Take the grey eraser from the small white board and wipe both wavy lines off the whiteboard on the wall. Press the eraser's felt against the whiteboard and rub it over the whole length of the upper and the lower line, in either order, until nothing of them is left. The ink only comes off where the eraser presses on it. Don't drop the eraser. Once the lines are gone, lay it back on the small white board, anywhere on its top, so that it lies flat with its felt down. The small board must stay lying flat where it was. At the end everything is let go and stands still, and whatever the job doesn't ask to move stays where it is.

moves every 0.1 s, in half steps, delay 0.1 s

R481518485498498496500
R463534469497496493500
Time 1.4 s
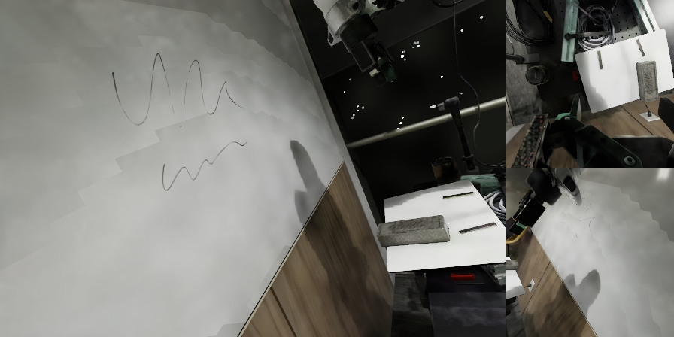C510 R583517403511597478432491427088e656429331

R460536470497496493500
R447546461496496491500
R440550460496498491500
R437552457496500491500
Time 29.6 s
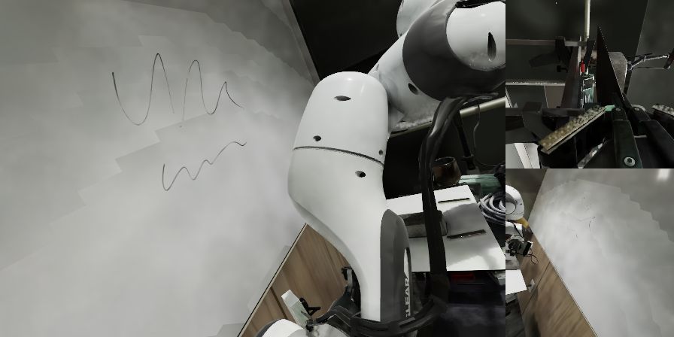C510 R528589360573497568496400501004e554512333

R501508498502500489496
R506510499499498490496
R509508501500496493496
R514504504498494496496
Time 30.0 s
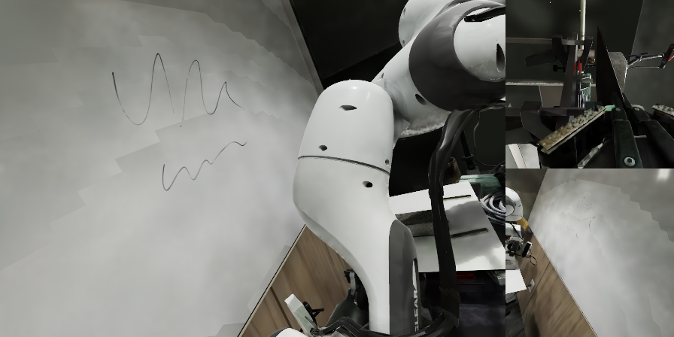C510 R529590359573494568493400499004e554514333

R520500506498494496496
R526498507497492498496
R530496509497490501496
R524496511498492503496
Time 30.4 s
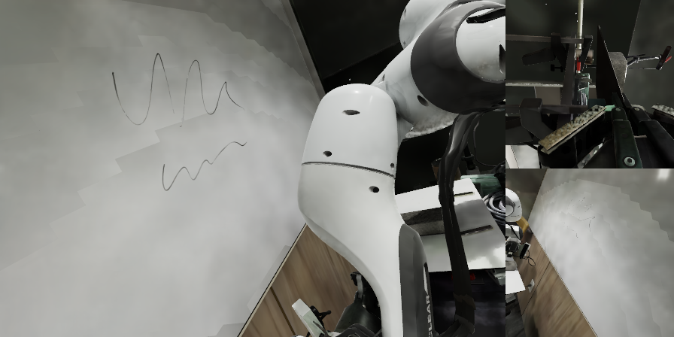C510 R532591359571491570489401499004e554513332

R523494512497492505496
R522494514497494505496
R519496515494496506496
R515498514494496506496
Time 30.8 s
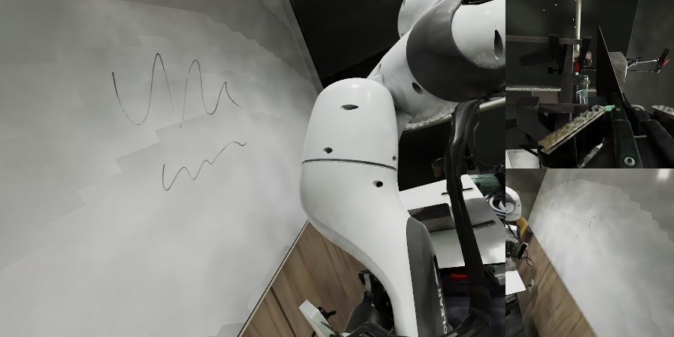C510 R534591359569490572489401498004e554511332

R511502512494498506496
R510504511496498507496
R508506510496498507496
R506508509496498507496
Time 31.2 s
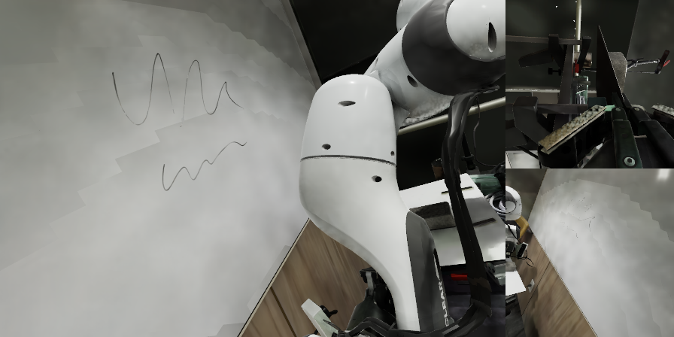C510 R535591359569491572489401498004e554509333

R505510510495500508496
R505510510495500508496
R505510510496500507496
R506508509496500507496
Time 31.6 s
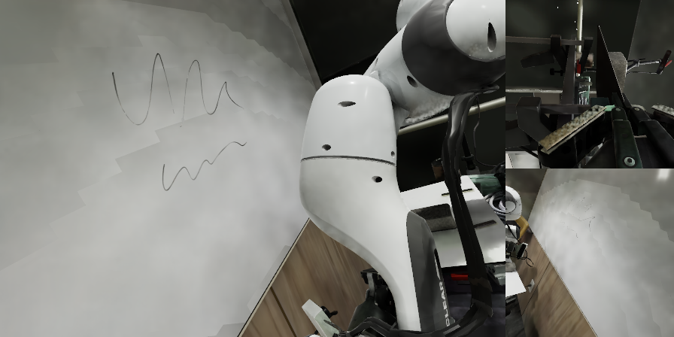C510 R535592359569492572490401498004e554509333

R506506509496500507496
R506506509496500507496
R506506509496500507496
R506506509497500505496
R507502507
R506500506
